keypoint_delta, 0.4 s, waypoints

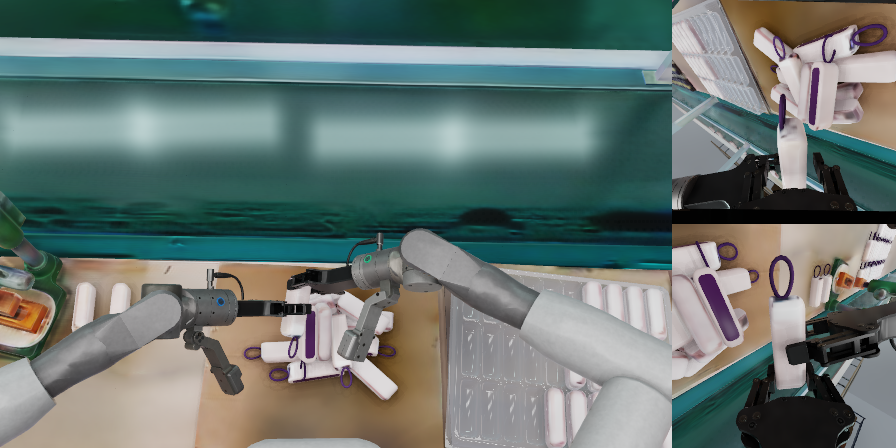R -50 1001 383, -74 67 10, -68 -73 -7, 35. L -64 1008 346, 70 67 24, -71 64 28, 56. Camera 1197, 1 89 45, 100 -1 0

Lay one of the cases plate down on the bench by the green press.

R500500500476473497524525503 L502504502538466482458538513
